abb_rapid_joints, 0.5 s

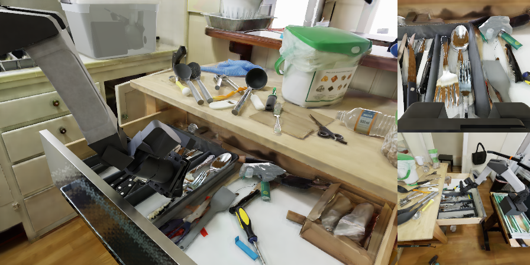R joints -27 150 82 25 -24 -20, 502 -195 -152, 77 6 -63, 7 -100 -1, 21. Camera 167 -602 310, 62 63 -47, 73 -68 6
MoveAbsJ [-27.1,150.2,81.5,25.0,-23.9,-20.3], vmax, fine, tool0;
g_MoveTo 20.7;

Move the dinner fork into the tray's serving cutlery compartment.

MoveAbsJ [-27.2,145.3,79.9,22.7,-23.9,-20.5], vmax, fine, tool0;
g_MoveTo 20.6;
